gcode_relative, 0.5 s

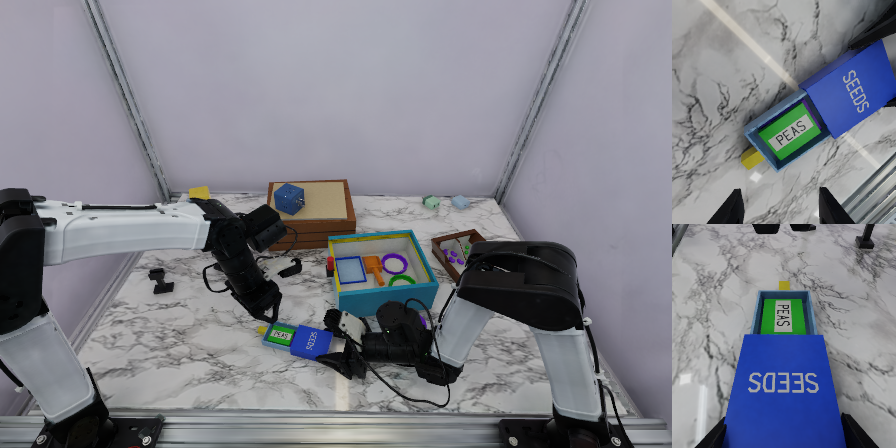R 176 13 18, 23 90 -38, 97 -25 0, 60. L 209 136 90, -4 -23 -97, -71 -67 19, 46. Camera -180 1 658, 76 -1 -64, 0 -100 1

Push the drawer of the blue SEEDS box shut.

T1 G91 G1 X0.0 Y0.0 Z0.0 A0.0 B0.0 C0.0 S47.7
T2 G91 G1 X3.1 Y29.3 Z-9.9 A-8.1 B-7.2 C-17.0 S45.4
